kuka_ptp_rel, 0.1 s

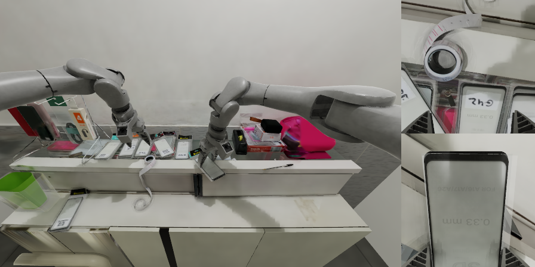R joints 37 -24 -91 -76 -47 64 47, 587 -8 27, 21 14 -97, -55 84 0, 70. L joints -45 63 94 -92 29 -47 -66, 625 320 104, 34 6 -94, -17 99 0, 79. Base. Camera 60 21 541, 83 0 -55, 1 -100 1

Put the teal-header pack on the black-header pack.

R: PTP_REL {A1 1.31, A2 -0.02, A3 0.01, A4 0.00, A5 2.22, A6 0.62, A7 1.31}
R: GRIP(67.2)
L: GRIP(80.6)
